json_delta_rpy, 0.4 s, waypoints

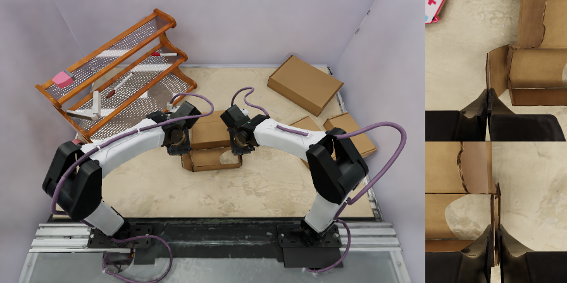R 295 -92 42, 38 3 -92, 12 -99 2, 8. L 274 118 87, 38 3 -92, 11 -99 2, 1. Camera -114 13 861, 48 -1 -88, 0 -100 1

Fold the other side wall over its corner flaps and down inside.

{"right": {"position": {"x": 0.0, "y": 1.1, "z": -4.0}, "rotation": {"roll": 0.3, "pitch": 0.4, "yaw": 0.0}, "grip": 0.00}, "left": {"position": {"x": -0.6, "y": -12.9, "z": 2.8}, "rotation": {"roll": 1.0, "pitch": 0.5, "yaw": 0.5}, "grip": 0.00}}
